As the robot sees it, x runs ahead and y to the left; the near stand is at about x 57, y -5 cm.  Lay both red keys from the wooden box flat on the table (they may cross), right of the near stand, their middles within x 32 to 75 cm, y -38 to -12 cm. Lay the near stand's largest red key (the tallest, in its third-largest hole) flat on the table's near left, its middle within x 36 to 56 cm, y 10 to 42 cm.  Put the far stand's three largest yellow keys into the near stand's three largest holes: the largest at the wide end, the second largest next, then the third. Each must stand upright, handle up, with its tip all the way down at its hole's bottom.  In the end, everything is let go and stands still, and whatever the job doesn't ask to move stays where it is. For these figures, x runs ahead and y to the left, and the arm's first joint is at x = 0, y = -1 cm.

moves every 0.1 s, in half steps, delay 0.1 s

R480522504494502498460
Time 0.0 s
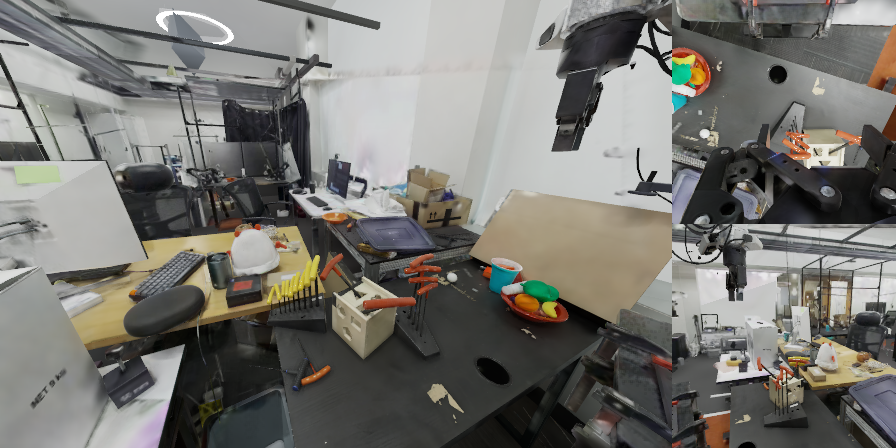C521 R596507341504600496422501437086e671422254

R459542507490506499460
R437560512484508497460
R439554513486508497467
R431554517484510497476
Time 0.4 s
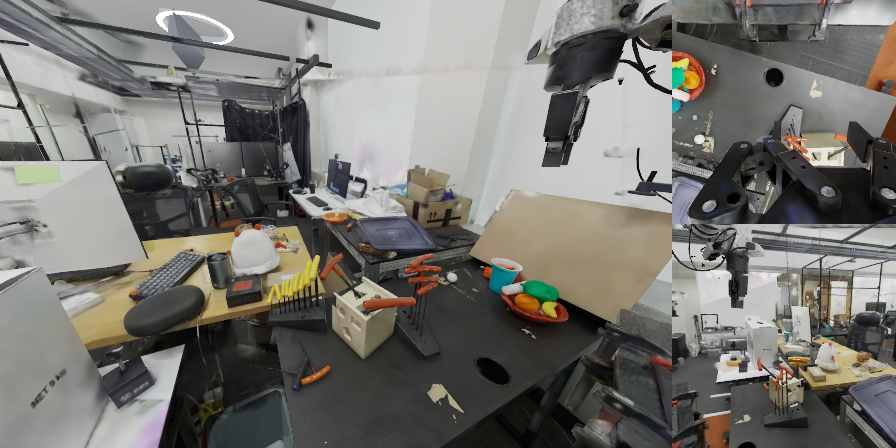C521 R593513341505600492421499439060e668421258

R424554519484510497485
R418558519482512496495
R429546516486510497500
R427550517484510497500
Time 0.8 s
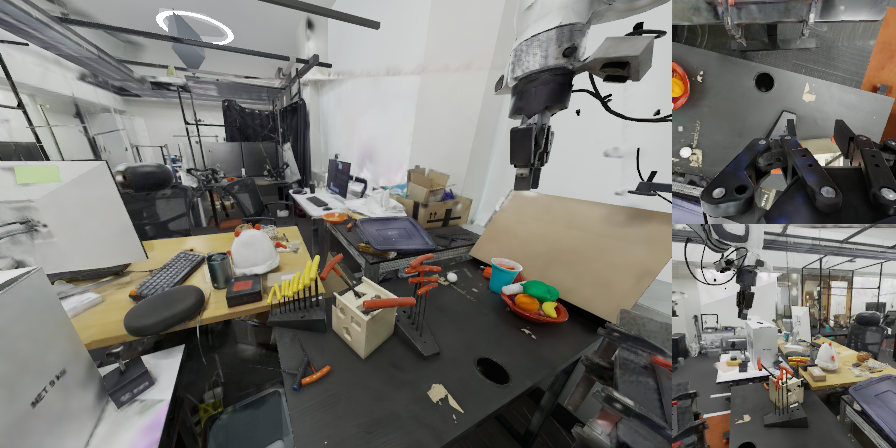C521 R585522342507599484419496442040e658418269

R424552519484512497500
R417556520484512499500
R428546518486510497500
R426550519486510497500
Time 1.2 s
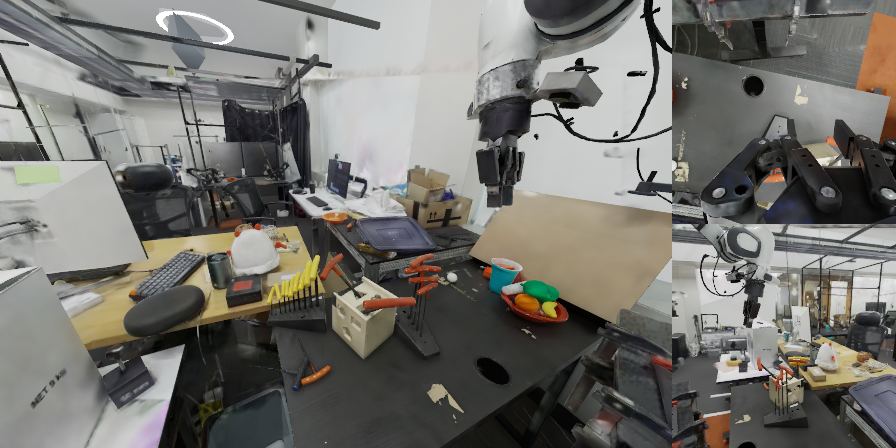C521 R576530344508597477416493446040e649419279

R422554518484512497500
R416558518482512498500
R429548516486510497500
R427552517486510497500
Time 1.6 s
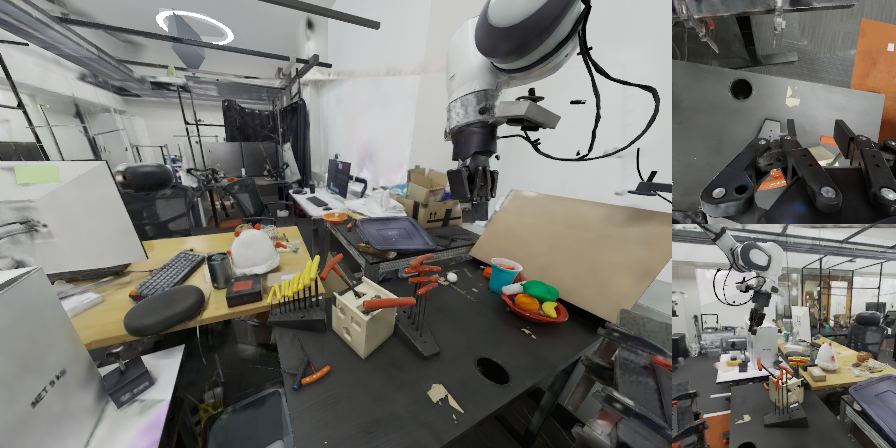C521 R568539346508595469414491450040e639421289

R424554519484512497500
R416558518482512498500
R430546514484510497500
R430550514482510496500
